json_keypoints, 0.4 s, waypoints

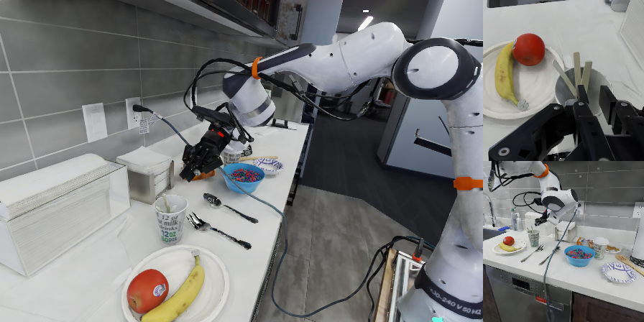R 637 259 180, -6 84 -54, 100 7 0, 20. Camera 202 643 491, 51 -76 -40, -79 -60 11
{"arm": {"points": [644.2, 158.2, 245.5, 617.0, 257.2, 180.2, 657.0, 260.0, 180.2]}}

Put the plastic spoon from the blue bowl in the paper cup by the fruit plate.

{"arm": {"points": [647.4, 158.0, 246.3, 620.2, 256.9, 180.9, 660.2, 259.7, 180.9]}}
